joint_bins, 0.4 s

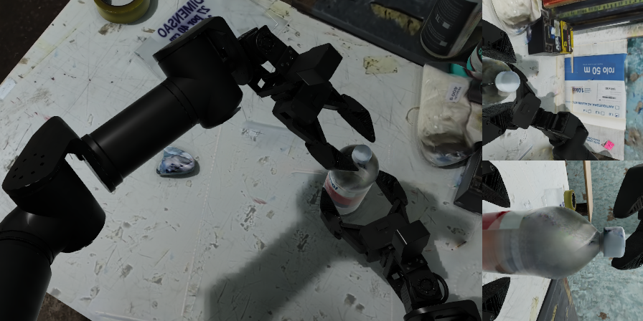R joints -35 -24 60 -61 -40 -15 17, 586 8 87, 63 75 -21, 76 -65 0, 92. L joints -64 22 -55 -54 23 11 -74, 576 -2 228, -6 -85 -53, -100 7 0, 55. Camera 169 13 1113, 33 16 -93, 44 -90 0

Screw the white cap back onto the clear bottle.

146 118 127 90 132 139 73 255 124 142 132 121 132 131 117 198
